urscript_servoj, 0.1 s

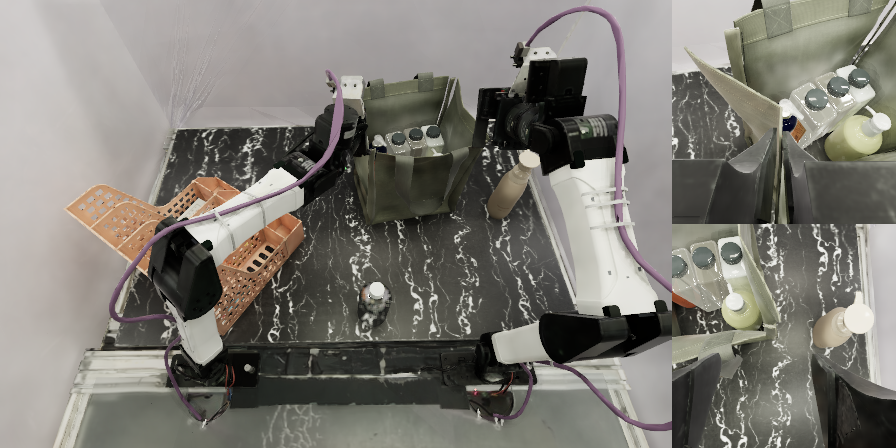R joints 5 83 103 -55 7 3, 372 -290 346, 82 -6 -56, -5 -100 4, 73. L joints -42 106 95 -4 -21 -16, 450 -34 285, 91 -34 -22, -31 -94 16, 3. Camera -125 10 846, 51 2 -86, 0 -100 -2
servoj([0.0817, 1.4427, 1.7989, -0.9645, 0.1287, 0.0573]) # right
rq_move(49) # right
servoj([-0.7281, 1.8440, 1.6550, -0.0629, -0.3661, -0.2710]) # left
rq_move(247) # left

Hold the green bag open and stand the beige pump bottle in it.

servoj([-0.1619, 1.4740, 1.7603, -0.9787, -0.1825, -0.1453]) # right
rq_move(48) # right
servoj([-0.7273, 1.8467, 1.6549, -0.0691, -0.3633, -0.2715]) # left
rq_move(255) # left
